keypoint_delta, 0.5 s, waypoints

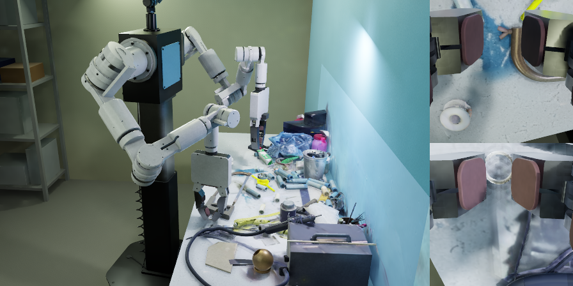R -15 877 1513, 0 100 0, 91 0 -40, 22. L 209 728 1951, 0 100 0, -45 0 -89, 38. Base. Camera 884, 0 34 94, 100 0 0

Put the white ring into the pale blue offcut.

R498477494502501496494501499 L500500500502500504498500496 B500500500
